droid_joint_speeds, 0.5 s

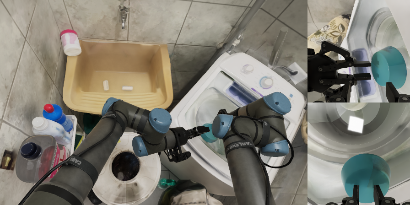R joints -85 -111 -89 -70 101 65, 622 -244 975, -4 17 -99, -86 -51 -5, 24. L joints -96 -114 -99 -171 -41 -68, 582 -175 997, 50 -82 -28, -10 27 -96, 55. Camera 285 91 1721, 45 -3 -89, 24 -96 15

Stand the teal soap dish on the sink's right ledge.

[0.19, 0.12, -0.27, 0.31, -0.40, 0.21, 0.00, -0.02, -0.03, 0.03, -0.06, -0.04, 0.05, 0.38]
